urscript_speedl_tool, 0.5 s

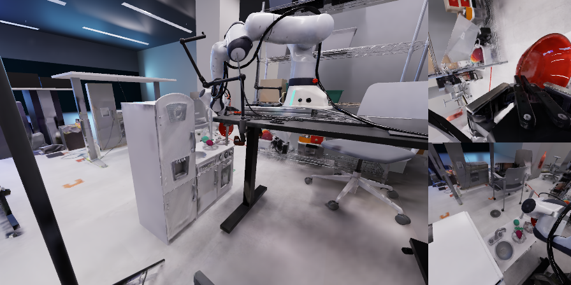R 107 212 1410, 57 60 56, -43 80 -42, 6. Camera 434, 0 29 96, 100 0 0

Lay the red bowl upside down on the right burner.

speedl(in_tool([-0.009, 0.036, 0.081, 0.27, -0.01, 0.00]), a=5)
rq_move(255)
